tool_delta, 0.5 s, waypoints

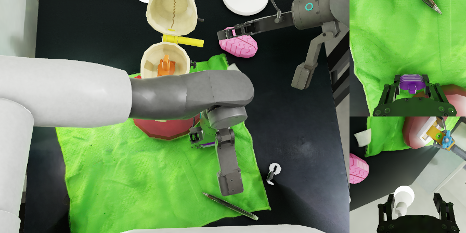R 118 742 422, -80 59 11, -55 -63 -55, 71. L 75 871 220, -1 100 -1, -98 -1 -21, 39. Camera 891, 0 95 31, 100 0 0

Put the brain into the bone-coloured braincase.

R512414532537522446501 L498498498500499500461
